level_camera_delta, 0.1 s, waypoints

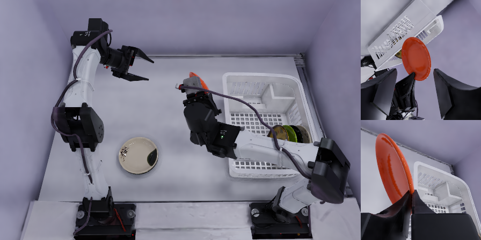R 91 679 484, 10 12 99, 86 -50 -3, 5. L -117 682 594, 68 69 24, 31 -57 76, 55. Camera 968, 0 87 50, 100 0 0

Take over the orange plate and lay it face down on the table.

R440524514510485498495 L513508500500500500499
